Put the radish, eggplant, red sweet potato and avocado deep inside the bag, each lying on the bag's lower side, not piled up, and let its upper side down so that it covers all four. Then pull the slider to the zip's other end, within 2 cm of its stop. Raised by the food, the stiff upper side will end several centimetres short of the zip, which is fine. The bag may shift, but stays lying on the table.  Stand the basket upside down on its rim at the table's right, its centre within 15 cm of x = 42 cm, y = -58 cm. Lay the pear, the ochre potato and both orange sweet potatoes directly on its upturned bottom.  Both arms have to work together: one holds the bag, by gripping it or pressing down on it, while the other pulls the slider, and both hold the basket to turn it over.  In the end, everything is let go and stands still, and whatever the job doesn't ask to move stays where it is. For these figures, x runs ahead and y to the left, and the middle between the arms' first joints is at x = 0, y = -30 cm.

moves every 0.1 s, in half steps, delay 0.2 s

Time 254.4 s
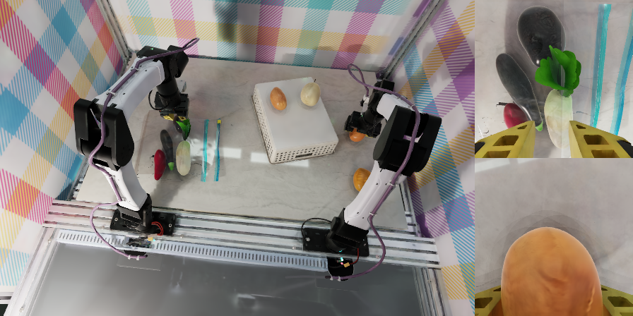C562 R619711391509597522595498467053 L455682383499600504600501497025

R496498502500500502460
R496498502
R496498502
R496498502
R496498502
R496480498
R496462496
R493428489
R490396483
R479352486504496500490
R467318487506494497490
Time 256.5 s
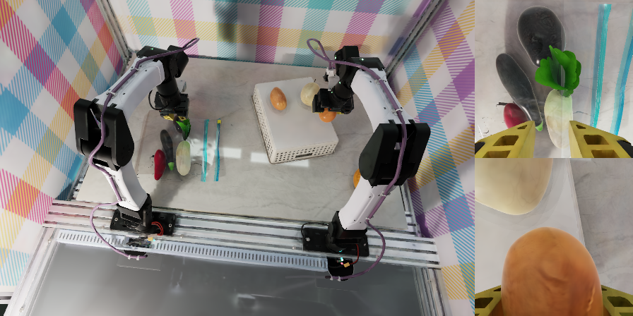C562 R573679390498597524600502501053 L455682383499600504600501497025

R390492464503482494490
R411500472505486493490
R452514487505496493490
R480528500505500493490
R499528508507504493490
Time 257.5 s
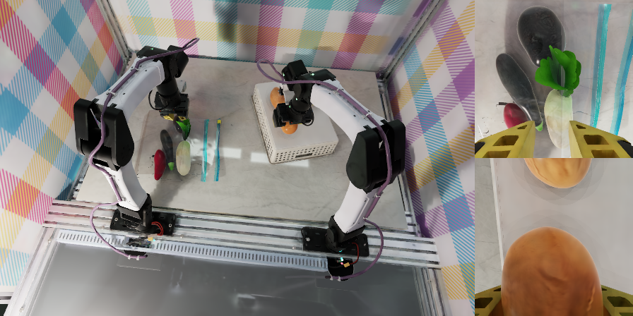C562 R547687383493597521598503518053 L455682383499600504600501497025

R505514506505502493490
R505512506505502493490
R504508504505502493490
R504504504505502493490
R504500504505502493490
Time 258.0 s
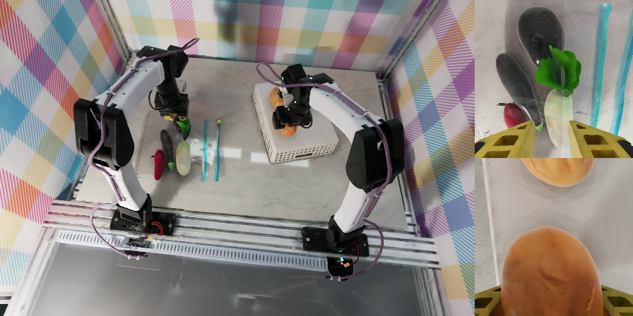C562 R547689383493597522598503518053 L455682383499600504600501497025

R504500504505502493490
R504500502505502493490
R506500501503502492490
R506500501503502492490
R506500501503502492490
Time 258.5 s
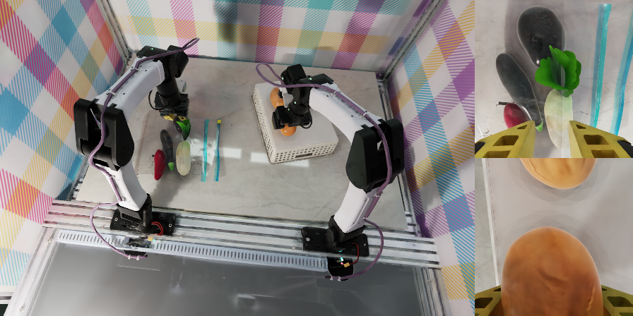C562 R547689384493597522598503518053 L455682383499600504600501497025

R506500501503502494490
R504498502503502494490
R504498502503502494490
R504498502503502494490
R504498502503502494490
R504498502503502494490
R504498502503502494490
R504498500504500496490
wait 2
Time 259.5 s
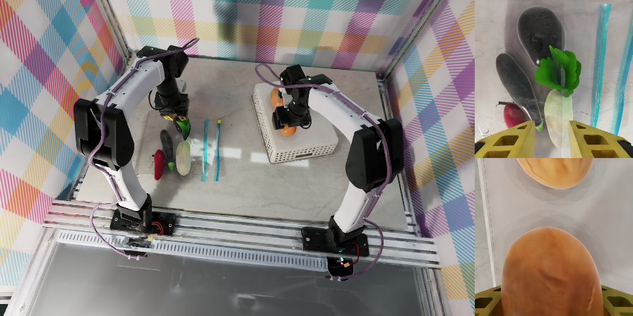C562 R547690384495597523599501517053 L455682383499600504600501497025

hold
hold
hold
R500494502
R498494502
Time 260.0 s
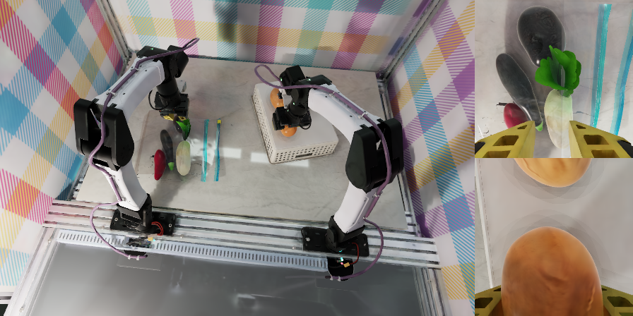C562 R548690384496597523599500517053 L455682383499600504600501497025

R498494500502500500520
R498494500502500500520
R500494500502500500517
R500494500
R500494500
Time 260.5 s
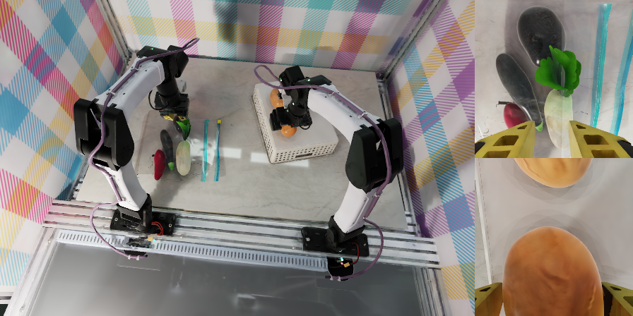C562 R547690384497597523599499517072 L455682383499600504600501497025

R500494500
R500482498
R500468496
R501444490
R500418484
R520396476502502502500
R541384464500506502500
R592414455498512500500
R634448453496518500500
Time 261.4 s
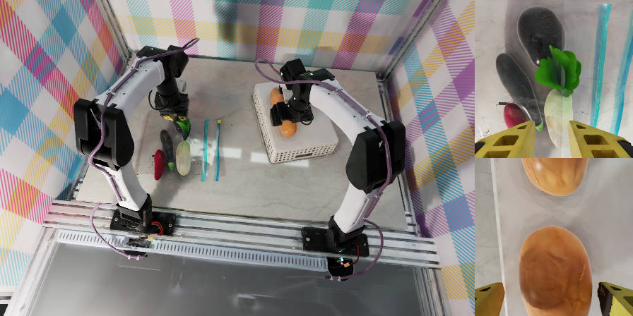C562 R547680383496597525598499517072 L455682383499600504600501497025

R661486442494520501500
R658512430490518503500
R637520422492512505500
R623518420497510506500
R610520413503510508500
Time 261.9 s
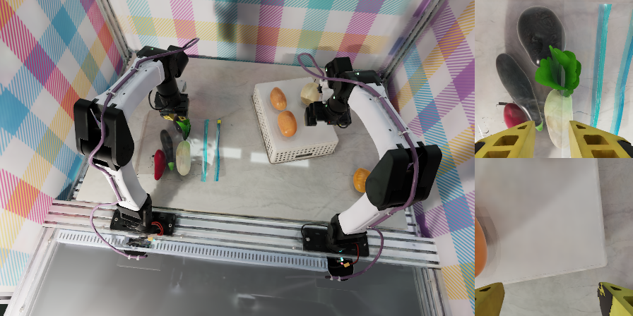C562 R579677373504597523600497497072 L455682383499600504600501497025

R602522414507510509500
R591526407511512509500
R581532404513512507500
R560532412513508507500
R543528426513506505500
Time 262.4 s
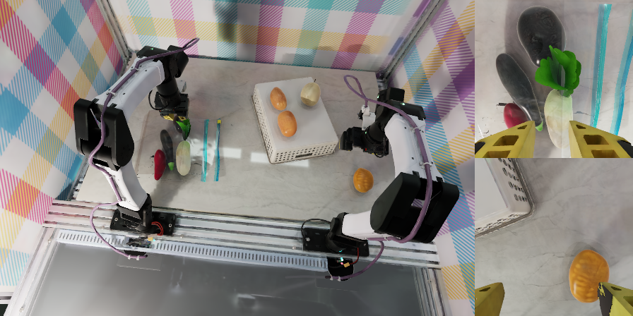C562 R604685351506598520598499478072 L455682383499600504600501497025

R525520449515500505500
R514518462513498505500
R506510477512496503500
R503506486512496503500
R497500494510496503500
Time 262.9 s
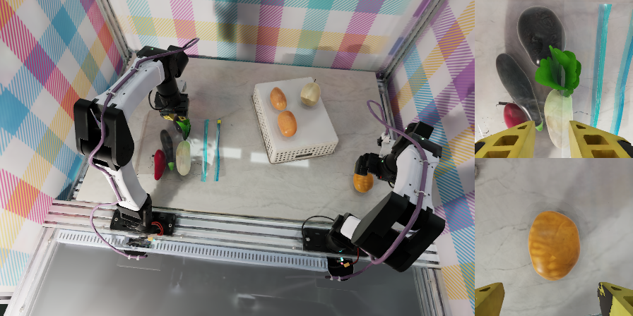C562 R612692337507597521595499470072 L455682383499600504600501497025

R498498498511496505500
R494496503511496505500
R492496505509496505500
R491492507509494505500
R491492509509494505500
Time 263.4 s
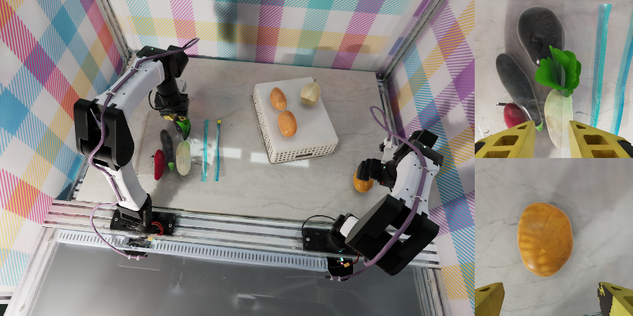C562 R613693334508597522595499469072 L455682383499600504600501497025

R491492509509494505500
R491492507509496505500
R491492507509496505500
R493492507509496505500
R493492507509496505500
R491492507509496505500
R491492509509496505500
R493492507509496505500
R491492507509496505500
R491492507509496505500
R493492507509496505500
R493492507509496505500
R491492507509496505500
R491492507509496505500
R491492509509496505500
R491492507509496505500
R493492507509496505500
R493492507509496505500
R491492509509496505500
R491492507509496505500
R493492507509496505500
R494510517508492503525
R494528525506488503525
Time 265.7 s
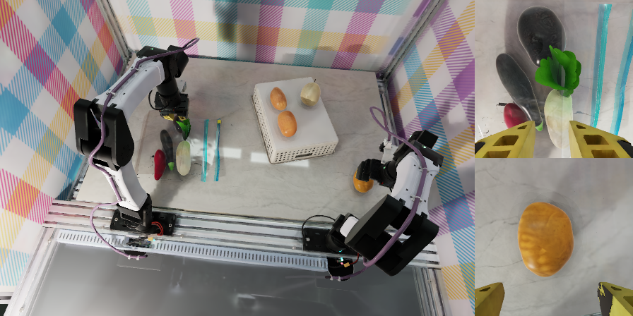C562 R613693334508597522595499469072 L455682383499600504600501497025

R495546531506486503512
R497554534504486502500
R499552534506488501500
R501542534508490501500
R505532530508494499500
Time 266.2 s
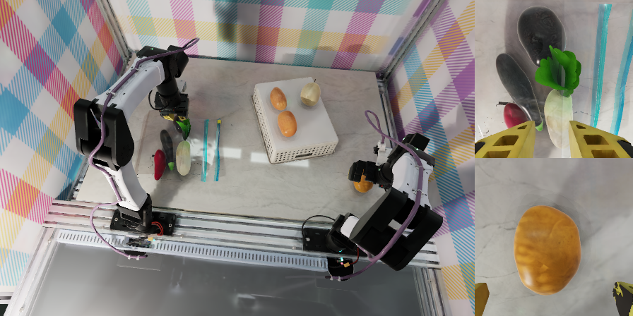C562 R612702337506597522596500473096 L455682383499600504600501497025

R502518524508494501500
R500516520506496501500
R500516516506496501500
R495522515504496504500
R495522513502496504500
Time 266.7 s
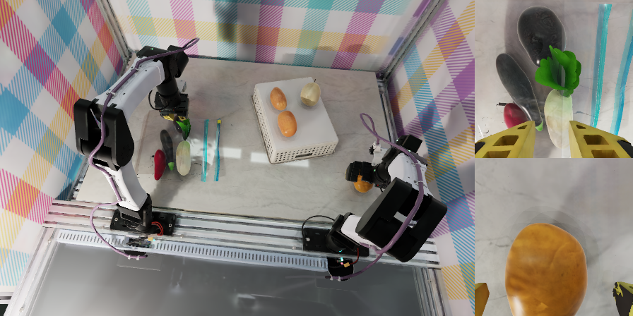C562 R614706340508597524597499475096 L455682383499600504600501497025

R495520513502496504500
R497518512
R497514510
R495510509
R495506507
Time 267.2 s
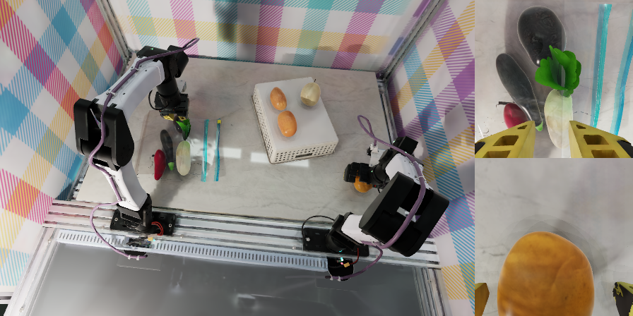C562 R614710341508597524597499476096 L455682383499600504600501497025

R492504505
R492504505
R492504503
R492504503
R492504503
R492504503
R492504503
R492504503
R494502503
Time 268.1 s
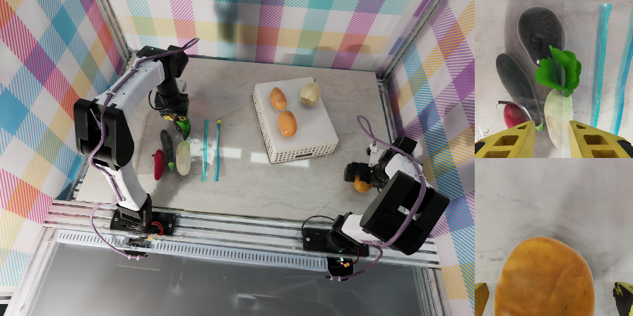C562 R614711341508597524597498476096 L455682383499600504600501497025

R494500503
R494500503
R494500503
R494500503
R494500503
R494500503
R496500502
hold
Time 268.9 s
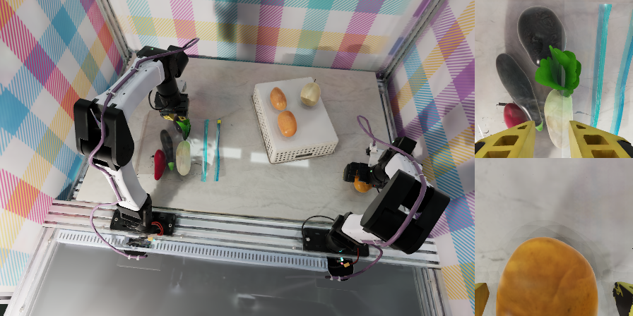C562 R613711342507597525597500476096 L455682383499600504600501497025

hold
hold
R500500500500500500460
R500500500500500500460
R500500500500500500460
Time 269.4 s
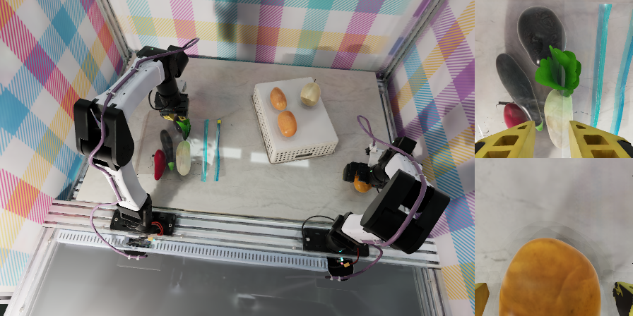C562 R613711342506597525597500476077 L455682383499600504600501497025

R500500500500500500460
R500500500500500500460
R500500500500500500460
hold
hold
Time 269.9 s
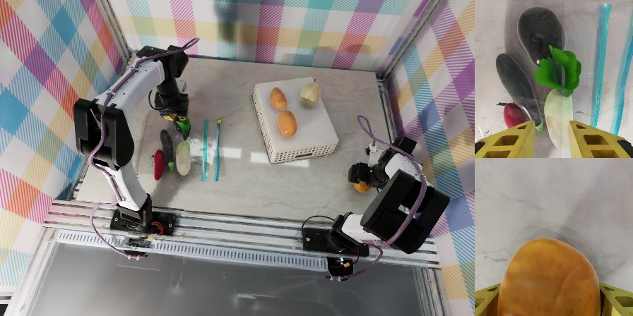C562 R613711342506597525597500476062 L455682383499600504600501497025

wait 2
R500482496
R499466494
R497432486
R494396484
R483364514504494498490
R465358534500488500490
R441370554496482502490
R427384557490482505490
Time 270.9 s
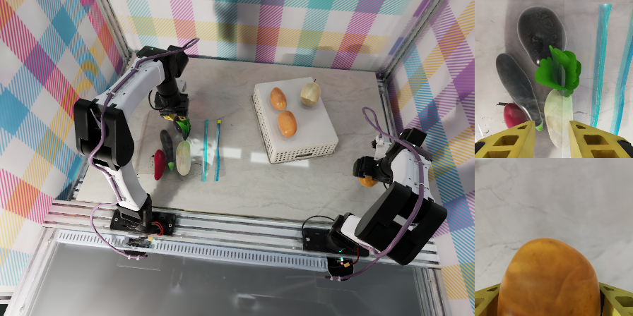C562 R612694345507595529598499480062 L455682383499600504600501497025

R422416564486484505490
R423436574486486503490
R420464582488486499490
R420482592492486497490
R423494598493486495490
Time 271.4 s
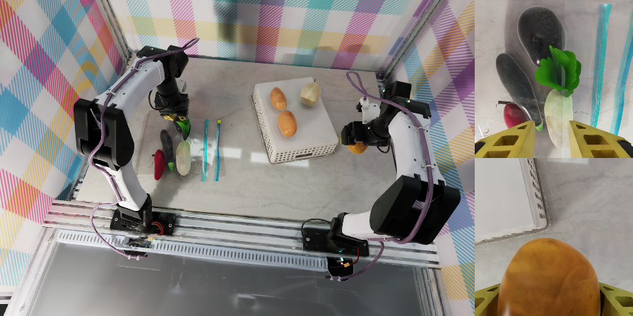C562 R594677365496596528600503502062 L455682383499600504600501497025

R426498606497486492490
R441506594499488492490
R452512583501490492490
R478520558503498492490
R495522549507502491490
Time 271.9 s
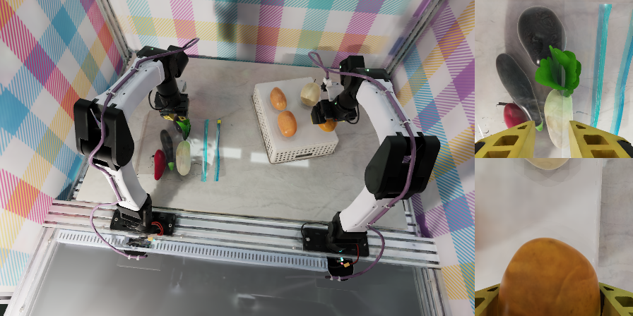C562 R575681384491597522598505517062 L455682383499600504600501497025

R507516533509504491490
R510512525509504491490
R511518515505504491490
R511522507501504492490
R511522507501504492490
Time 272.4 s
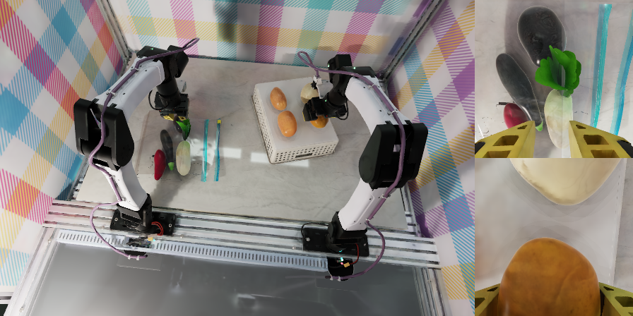C562 R573685389491597524598504519062 L455682383499600504600501497025

R511520507501504494490
R511518507501504494490
R513516507501504492490
R511512507501504492490
R513510505501504492490
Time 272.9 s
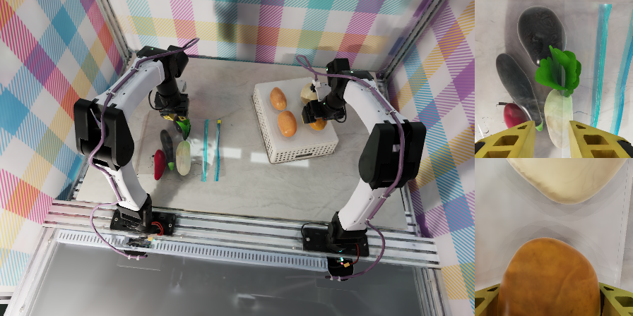C562 R573688389491597524598504519062 L455682383499600504600501497025

R513508505501504492490
R513506505501504492490
R513504505501504492490
R513504505501504492490
R512504503499504492490
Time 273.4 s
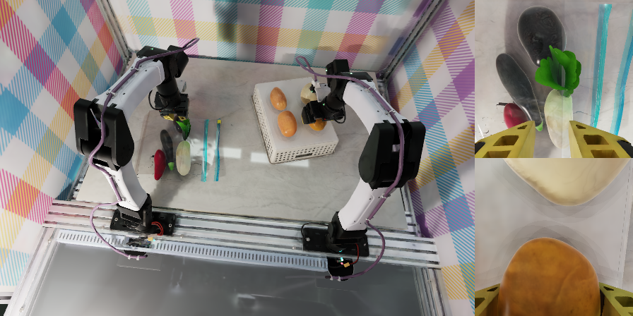C562 R573689390491596525598504519062 L455682383499600504600501497025

R512504503499504492490
R512504503499504492490
R512504503499504492490
R512504503499504492490
R510502503499504494490
R506500501
R504498502
R502498502
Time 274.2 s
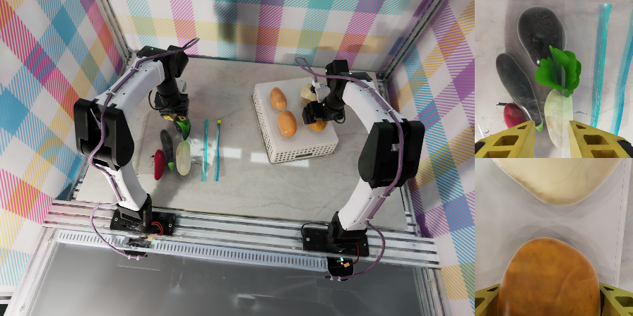C562 R574690390494597524598502518062 L455682383499600504600501497025

hold
hold
hold
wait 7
R500498502502500500519
R500498502502500500519
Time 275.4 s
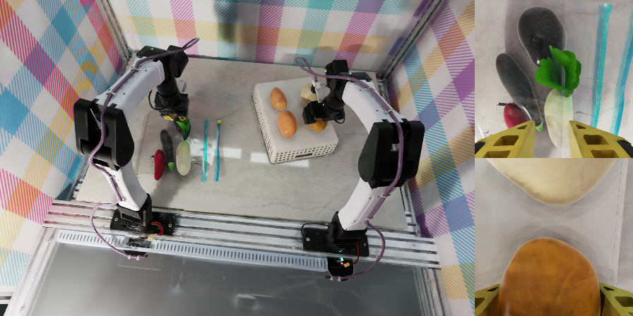C562 R574690390495597524599501517062 L455682383499600504600501497025

R500498502502500500517
hold
hold
hold
R500486498
R502474496
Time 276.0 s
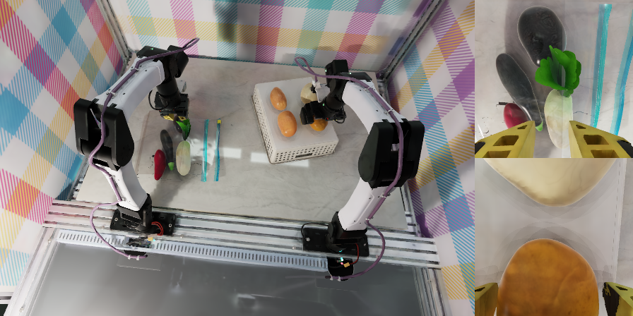C562 R575690390495597525599501517079 L455682383499600504600501497025

R501450490 L498512498
R503426486 L498522498
R501398474 L496542496
R502382458498496502500 L496554498
R457394466503474506500 L498558502
R411408476507450509500 L499556508508500497500
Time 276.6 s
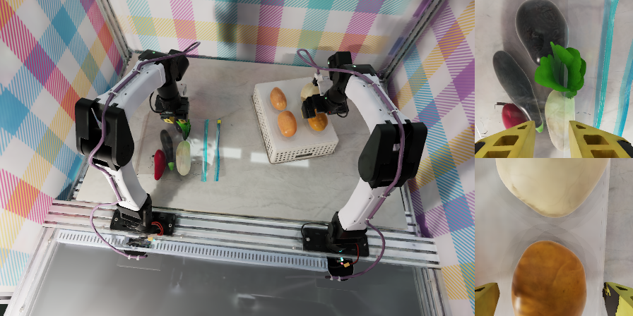C562 R574680392495596527599500517079 L455687381498600500600502496025

R371438492511430515500 L501554514510500497500
R350458506514418519500 L502556516510500497500
R349478521516416521500 L502550516510500497500
R349490535520414522500 L502546516508500497500
R345492541524414524500 L501538514506500497500
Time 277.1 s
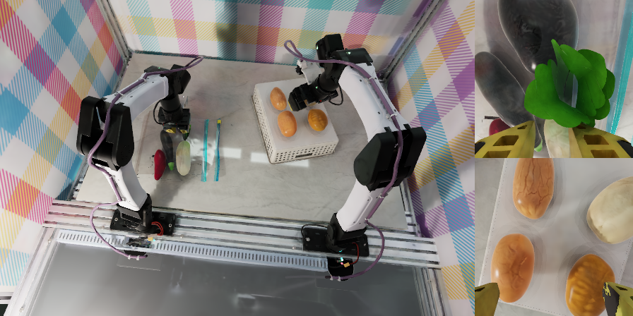C562 R553668393480593531586502550079 L454698380499600501600502496025

R344484545533412525500 L499540510
R341480541537412529500 L499542510
R339482536539412530500 L499546510
R342506527537414529500 L499546510
R346526525533418527500 L499548510
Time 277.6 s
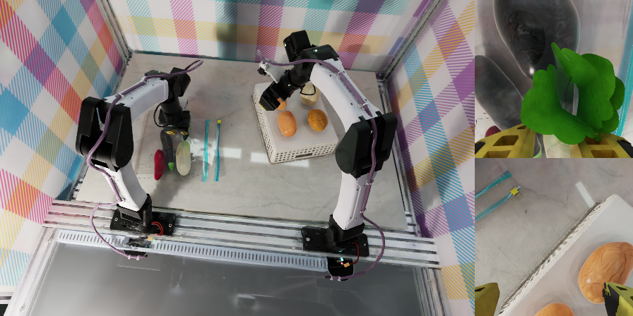C562 R525670400455585527551500586079 L454699380499600502600501497025

R371564518522430520500 L499548510
R395588516514442517500 L499548510
R429592509507456511500 L499548510
R448582507505466510500 L499546510
R462556504503474512500 L499548510
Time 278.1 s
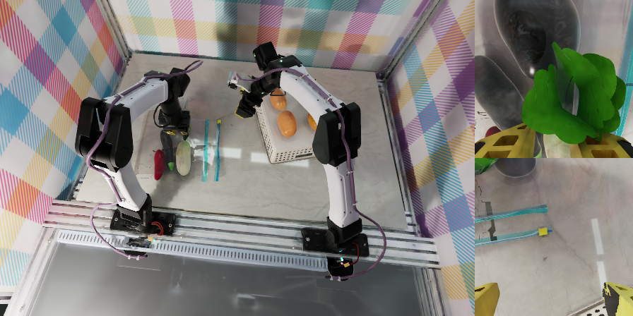C562 R504688404442581513517496599079 L454699380499600503600501497025

R468542501503478512500 L501546510
R472530497501482510500 L501546510
R475526492499484510500 L501546510
R479520490497486510500 L501546510
R481514490497488510500 L501546510
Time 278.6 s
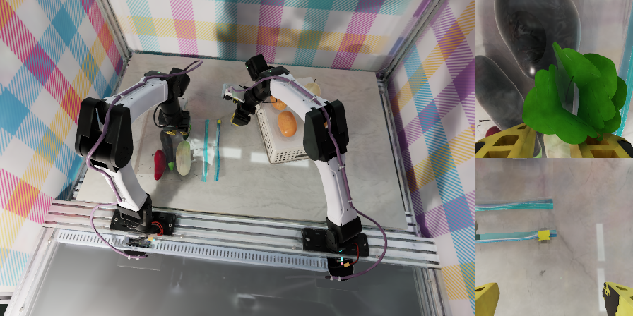C562 R500698405442581509509495599079 L454699380499600503600501497025

R483510492497488508500 L501546510
R485508489497490508500 L501546510
R485508489497490508500 L501546510
R485502489497490508500 L501546510
R487502489497490508500 L501546510
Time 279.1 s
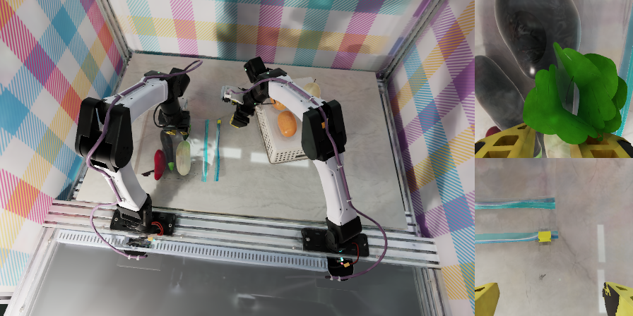C562 R500700405441581509508495600079 L454699380499600503600501497025

R487502489497490508500 L501546510
R487502489497490508500 L501546510
R487502489497490508500 L501546510
R487502489497490508500 L501546510
R489502491497492508500 L501546510
R491500493499494506500 L501546510
R494496497 L501546510
R496498498 L501546510
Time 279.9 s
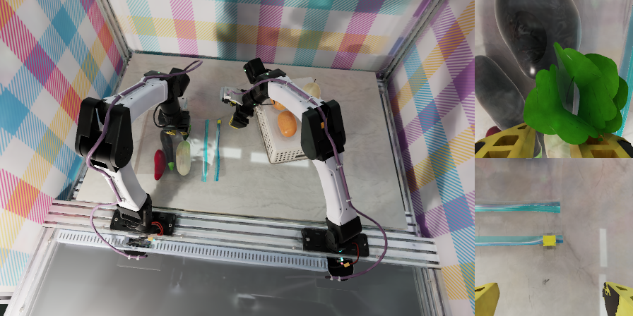C562 R498701404439579506504496600079 L454699380499600503600501497025

L501546510
L501546510
R486510499500500502467 L501546510
R472522501498502502467 L501546510
R460532500498504500483 L501546510
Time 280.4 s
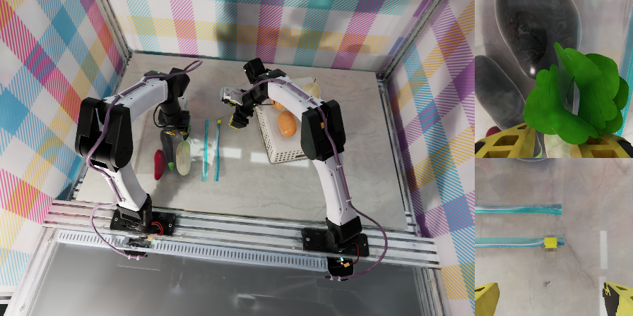C562 R498700404438578506504495600064 L454699380499600503600501497025

R456538500498506500500 L501546510
R456532506498508500500 L501546510
R459524516502512502500 L501546510
R476512520504512500500 L501546510
R484514522504512500500 L501546510
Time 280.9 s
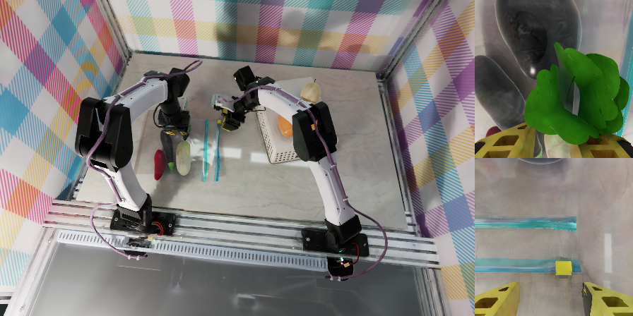C562 R489709401438578503501498600047 L454699380499600503600501497025

R488516523504512498500 L501546510
R490520523504512498500 L503546510
R494516521504510498500 L503546510
R498512518504510498500 L501546510
R500510518504510498500 L503546510
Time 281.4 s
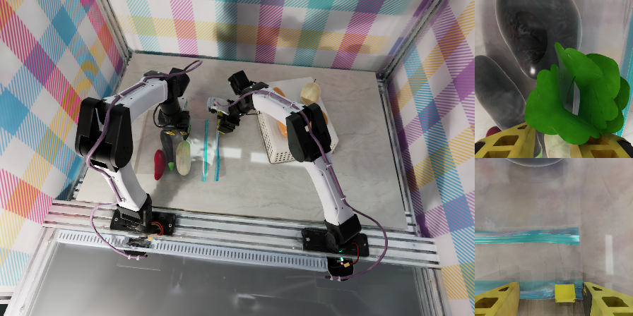C562 R486713402437578503503498600047 L454699380499600503600501497025

R502516518504510496500 L503546510
R503524514502508496500 L503546510
R503528512501508494500 L503546510
R505528510501508494500 L503546510
R507528507499508494500 L503546510
